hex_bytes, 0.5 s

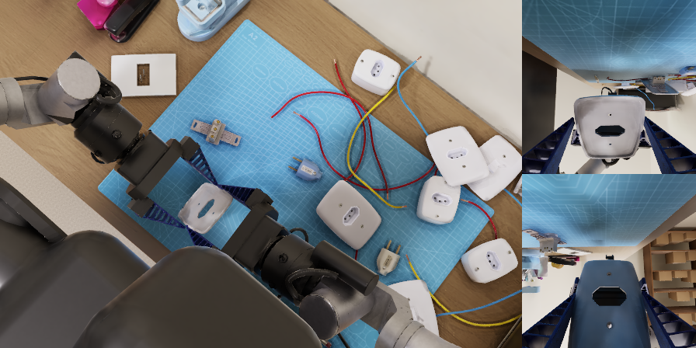R -91 1010 120, -70 49 52, -59 0 -80, 84. L -110 1027 132, 69 48 -55, 61 3 79, 89. Camera 1127, 0 98 18, 100 0 0

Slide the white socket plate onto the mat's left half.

7F87FD7FD8008008005657FE8098078017F7800585
